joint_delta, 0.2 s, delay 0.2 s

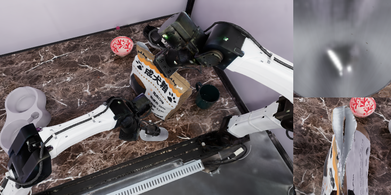R joints 46 75 84 -61 11 11, 267 -192 293, 57 28 -77, 47 -88 2, 13. L joints -72 135 110 -60 6 45, 136 -58 30, -9 -13 -99, -90 44 2, 8. Camera -72 -34 790, 41 -15 -90, -32 -95 1

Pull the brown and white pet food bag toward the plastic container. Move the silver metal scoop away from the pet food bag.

R499489531529506492487 L500489505492501500492
